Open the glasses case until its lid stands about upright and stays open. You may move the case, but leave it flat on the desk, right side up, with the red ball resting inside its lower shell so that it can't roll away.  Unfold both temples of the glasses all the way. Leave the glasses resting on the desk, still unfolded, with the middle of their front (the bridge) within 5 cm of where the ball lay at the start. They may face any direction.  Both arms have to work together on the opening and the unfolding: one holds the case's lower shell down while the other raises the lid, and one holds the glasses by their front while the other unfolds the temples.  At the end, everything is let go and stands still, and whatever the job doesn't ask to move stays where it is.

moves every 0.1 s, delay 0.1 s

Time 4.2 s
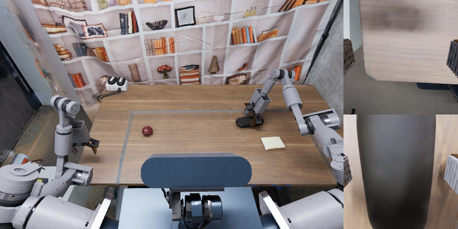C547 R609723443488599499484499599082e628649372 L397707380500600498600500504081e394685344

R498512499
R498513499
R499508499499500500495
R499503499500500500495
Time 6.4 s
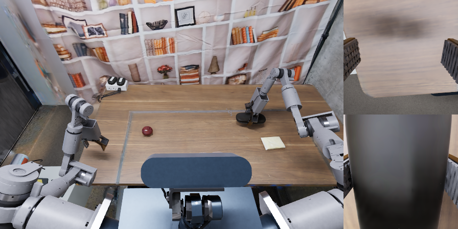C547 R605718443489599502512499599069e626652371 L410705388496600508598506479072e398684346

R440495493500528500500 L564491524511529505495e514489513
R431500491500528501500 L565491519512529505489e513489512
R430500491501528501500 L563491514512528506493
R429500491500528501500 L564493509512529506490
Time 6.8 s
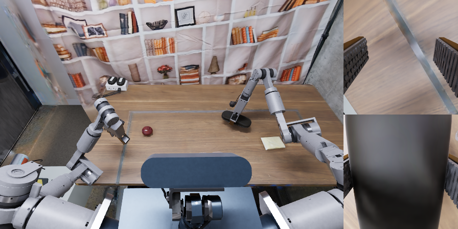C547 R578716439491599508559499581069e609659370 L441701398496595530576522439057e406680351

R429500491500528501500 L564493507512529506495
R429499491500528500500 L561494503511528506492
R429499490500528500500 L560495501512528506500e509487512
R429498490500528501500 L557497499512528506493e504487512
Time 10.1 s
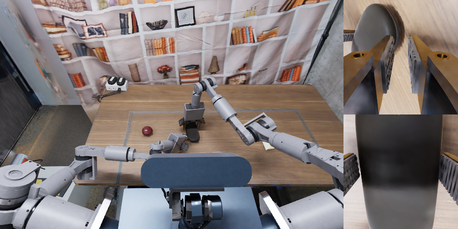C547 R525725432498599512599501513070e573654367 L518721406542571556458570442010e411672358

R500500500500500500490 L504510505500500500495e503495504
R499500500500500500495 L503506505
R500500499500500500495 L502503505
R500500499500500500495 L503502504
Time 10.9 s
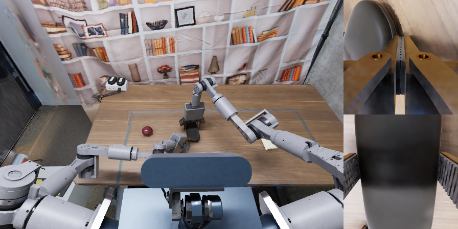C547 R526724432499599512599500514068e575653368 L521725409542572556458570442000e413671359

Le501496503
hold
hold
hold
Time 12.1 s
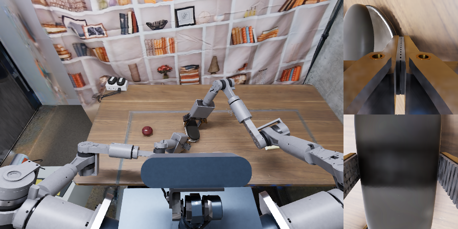C547 R525720432465593508593534514068e590664366 L521725409541572555457569442000e414669360

R505495500497501521500 Le501494505
R505496500497500520500 L501500501e500493505
R505497500496501519500
R505497500497501517500
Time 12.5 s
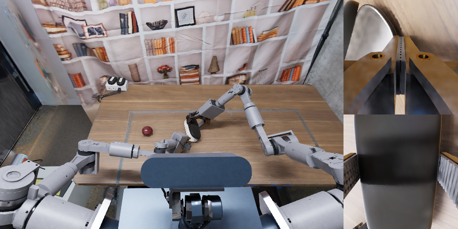C547 R526718433441581505581558513069e598670363 L522725409541573555457569442000e414668361

R505498500497501514500
R502500500498500507500
hold
hold
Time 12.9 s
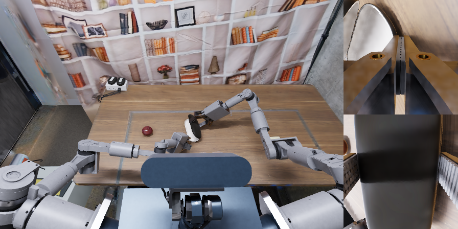C547 R528717433429571503571570509069e601673361 L522725410541572555457569442000e414668361

hold
hold
L495499494
L491498488
L493491491
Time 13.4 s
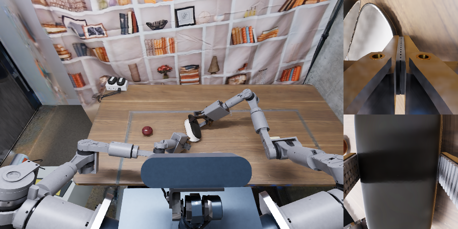C547 R528717433429571503571570510069e601673361 L521724408541572556457569442000e414668361

L497483497
L505486507
L512492515
L513501518
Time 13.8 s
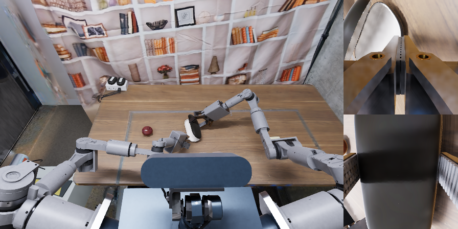C547 R528717433429571503571570510069e601673361 L521720410541572556457569442000e414666363

L514507517
L511511514
L509511511
L505509507
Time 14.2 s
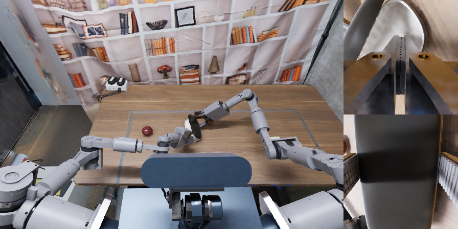C547 R528717433429571503571570510069e601673361 L525723416541572556457569442000e418665363

L503505504
L502502501e501495503
Le500495504
hold
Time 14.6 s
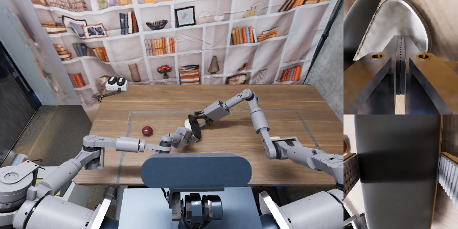C547 R528717433429571503571570510069e601673361 L527725417541572556457569442000e420664363

hold
hold
L500501500501500499500
L500502501
L499502500
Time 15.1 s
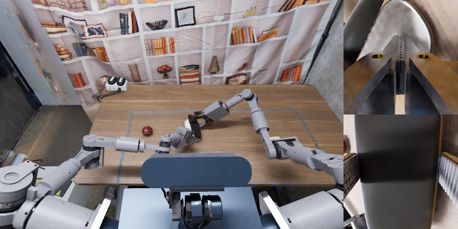C547 R528717433429571503571570510069e601673361 L527725417542571556457570443000e420664364

hold
L500501500
L501502500
hold
hold
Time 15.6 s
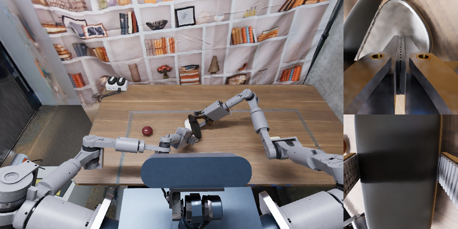C547 R528717433429571503571570510069e601673361 L527725417542571556458570443000e419664363

hold
hold
R502498500499501507500
R503497500498501513500
R504498500497501515500
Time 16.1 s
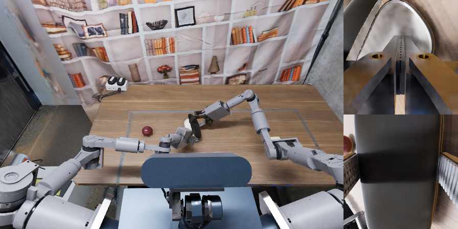C547 R528716433425566502566575511069e602673360 L527725417542571557458570443000e419664363

R504498500498500515500
R503501500499500506514
R501504500500501498511
R500502500502500488509 L499501500e501494504
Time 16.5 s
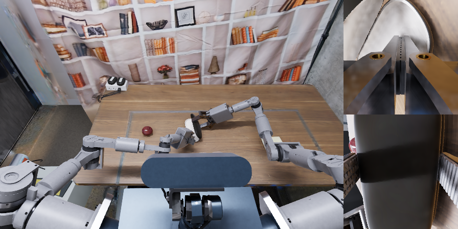C547 R529716433416555501555583507072e603674359 L527725417542571556458570443000e419664363

R501501500503500480500 Le501493505
R502499501505499476500
R502500500505498475500
R506497502505499474500
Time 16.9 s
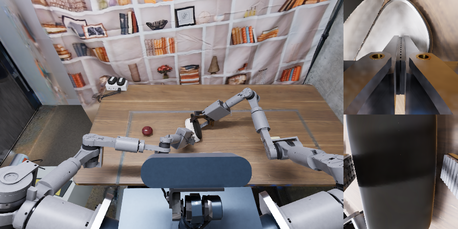C547 R530717432436577504577564509077e601672361 L527725417542571556458570443000e419663364

R510495503504499473500
R514492503504498474500
R517489504505499475500
R518488504504499478500 Le502494504
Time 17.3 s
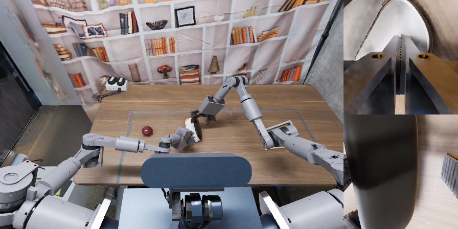C547 R536715433470595509595529512077e596662368 L527725417542571556458570443000e419663364

R517488503503498481500 Le502493504
R509492502502499490500
R501497501
hold
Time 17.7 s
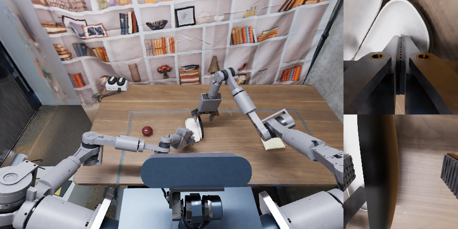C547 R541711434491599512599508513077e592655372 L527725417542571556458570443000e419661365

hold
hold
hold
hold
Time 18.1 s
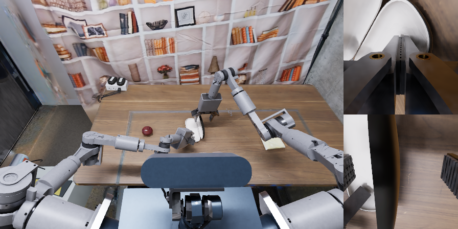C547 R541711434491599512599508513077e591654372 L527725417542571556458570443000e419661366

R498491499 L498493497
R498482499 L496484495
R498481488501490498500 L493476493500499500505
R499482476502480496500 L489472492500499500505
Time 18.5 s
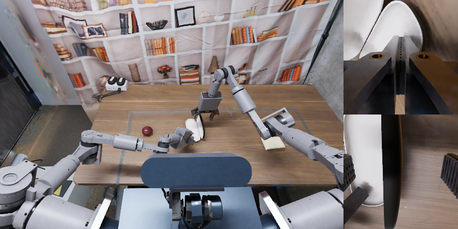C547 R540708433491599511598507516077e592654372 L526722415541572556457570442000e417660366

R501487466504473494500 L471471491492492492521
R503490462504469493500 L452472493484483485521
R503493460504468493500 L441475495481480484537
R503494460504469494500 L441476494482480484524
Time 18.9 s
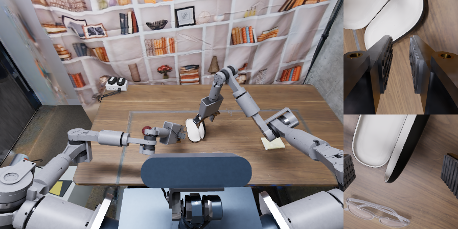C547 R540701416495599514580496559077e597656371 L508709411543575550482562423025e400660366

R503496459504469494500 L441480497482479483536
R503498460504468493500 L441484500481480483524
R502500459504468493495 L439491506481480484525e448515470
R502502459504468493495e506507496 L438497510482479484513e451517464
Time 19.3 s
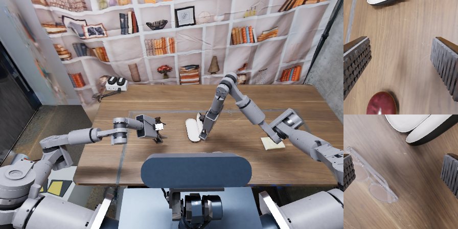C547 R541700401497598517548486586077e602658370 L487702410547576544516542410060e380663359

R502504459503468493495e506506496 L439506513481479483514
R501505459503469494490 L438512518481480484510
R502513471503476496490 L449511517485483488510
R502522482502484497491 L462508512490487491506e482506478
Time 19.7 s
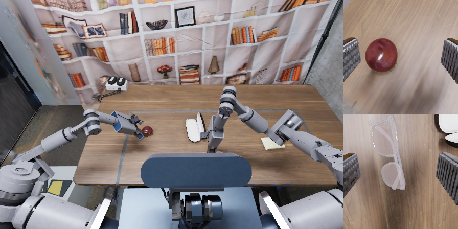C547 R541702384497598521504479598066e605660369 L462705415554575538548509413075e362667346

R502524492501493498500 L482504506495494495500e493506488
R500522499 L494503502
R500513501
R501504500e503496502
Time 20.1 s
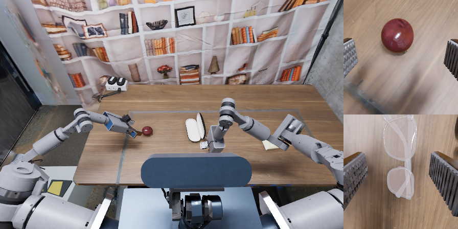C547 R542711381497597522493477597059e608663367 L455706417555575537556500417078e358668340

Re502495503
hold
hold
hold
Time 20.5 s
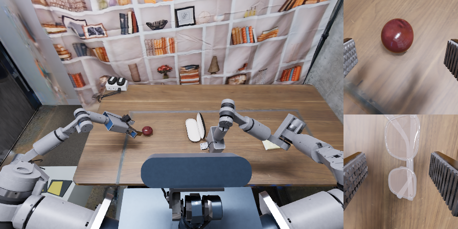C547 R542711381497597522493478597059e609663367 L455706417555575537556500417078e358668341

R497507502 L505510505
R495513504 L510519511
R494515504 L513524512
R494516504 L513524512500501500500
R496509502 L508514506
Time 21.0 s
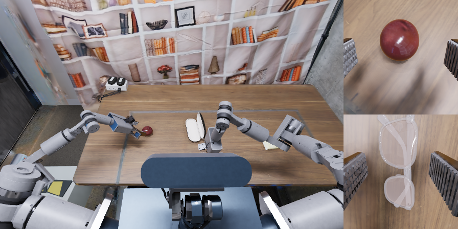C547 R540716383497597523493477597059e609664366 L459714422556574537555500417078e362671342

R499502500e502497502 L502504501
Re502496503
hold
hold
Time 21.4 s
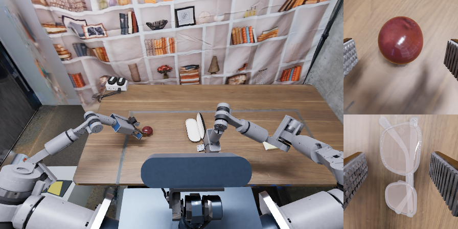C547 R539718383497597522493478597059e609664366 L460716423555575537555500416078e364672342

hold
R500503501 L502502502
R500505503 L504503503
R501508502 L507507504
R501510502 L508510505
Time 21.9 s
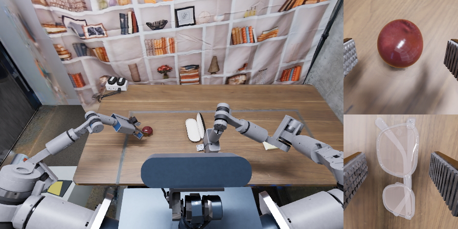C547 R539719384497597523493477597059e609664366 L462717424556574537555500416078e365672343

R500511502 L509511505
R500512502 L508510505
R500511502e505499500 L507509504500500500495
R500510501e505498501 L506507503500500500495
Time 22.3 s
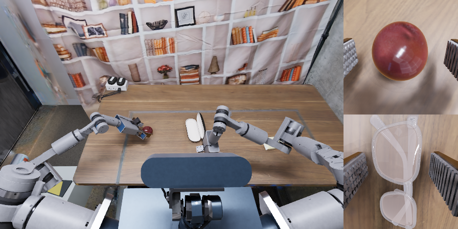C547 R539724385497597522493477597059e610666365 L465721426556574537555500416078e368674344

R501505501 L503503501500500500495
hold
hold
hold
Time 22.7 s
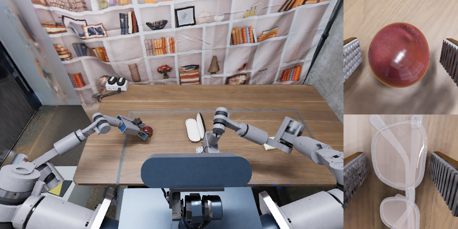C547 R539726385497597522493478597059e611666365 L466723426556574537555500416072e370674344

R500501500
R500502501
R500503501
R500503500
R500502500499500501500
R500502500
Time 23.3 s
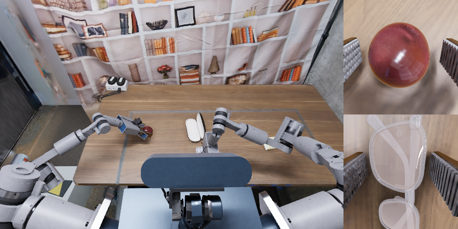C547 R539726385497597522493478597059e611666365 L466723426556574537555500416072e370674344

R500500500
R500500500
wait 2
R500499500500500500495 L500500500500500500495
R500498500500500500495 L500500500500500500495
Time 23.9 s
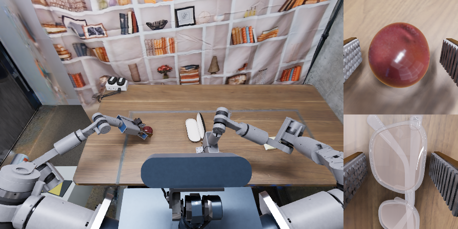C547 R539726385496598522493478597059e612666364 L466723426556574537555500416072e370674344

R500499500500500500495 L500500500500500500495
R500499500500500500490 L500500500500500500490
R500498500500500500490 L500500500500500500490
R500499500500500500490 L500500500500500500490
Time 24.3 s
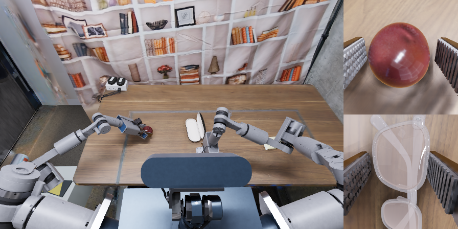C547 R539726385496598521493479598046e612666364 L466723426556574537555500416056e370674344

R500500501500500500490 L500500500500500500490
R500500500500500500495 L500500500500500500490
R501500500500500500495 L500500500500500500491
R500500500500500500495 L500500500500500500495
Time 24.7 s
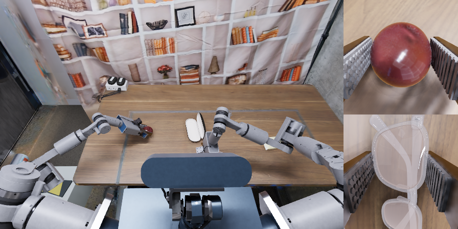C547 R539726385496598521494479597045e612666364 L466723426556574537555500416053e370674344

R500500500500500500505 L500500500500500500495
L500500500500500500495
L500500500500500500505
R500493500 L500489500
R500487500 L500477500
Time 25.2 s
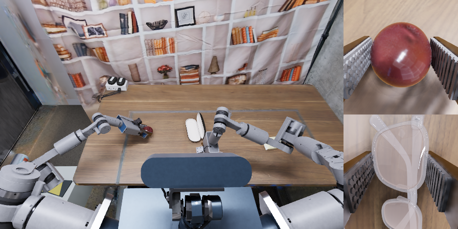C547 R539726385497598521493479598045e611665365 L466722426556575537555500416053e370673345

R500481501 L509470501
R499477501 L518469502
R499473502 L539479502
R499472503 L556490502
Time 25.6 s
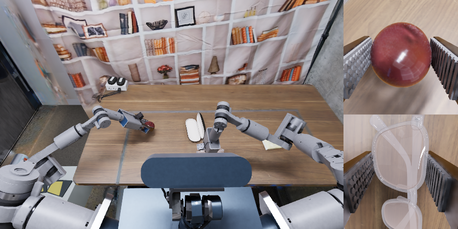C547 R539716385497598521493479598045e610661368 L473710427555574538556501417053e376671350

R500477504 L566496499
R500482504 L566497500e558505514
R500491502 L567497499e560503511
R499497501e502492505 L568497499
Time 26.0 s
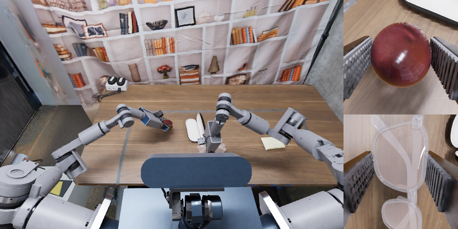C547 R539709386496598521493479597045e608657370 L497710428556574537555500417053e394672357

Re503492504 L564499501
L561501501
L544505501
L528507501
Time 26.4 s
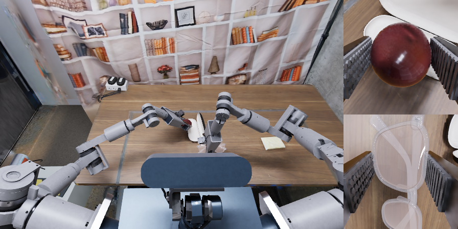C547 R539709386496598521493479597045e609655371 L525710428557574537555500416053e416669360

L512505501
L503501500e500496503
Le497496503
hold
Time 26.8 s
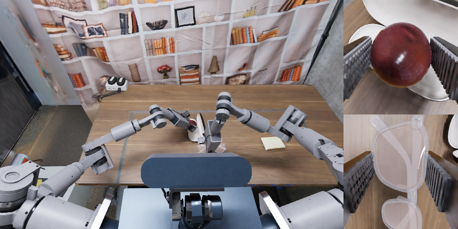C547 R539709386496598521493479597045e609655371 L527712429556574537555500417053e420668361

hold
hold
L502505502
L503511504
L504515506
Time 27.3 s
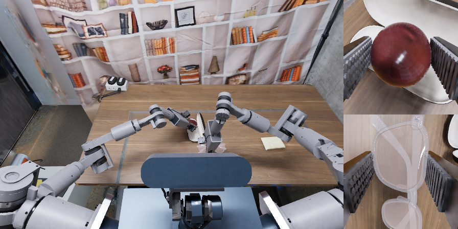C547 R539709386496598521493479597045e609655371 L527714430556574537555500417053e420668361

L505518506
L502516503e499496503
L500513500e495495504
L498509502
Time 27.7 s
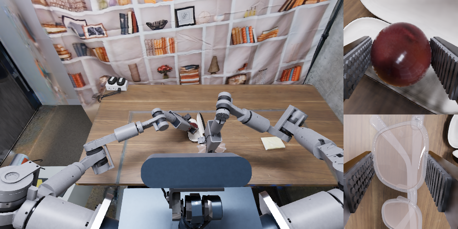C547 R539709386496598521493479597045e609655371 L529720431556574537555500416053e422668361

L500506501
L500504500500500500519
L500501500500500500519
L500500500500500500515
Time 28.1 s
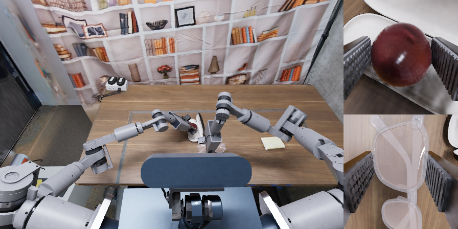C547 R539709386496598521493479597045e609655371 L529722432556574537555500417061e421667361

L500500500500500500505
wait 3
L499499500
L499499499
Le495495505
Le496495505
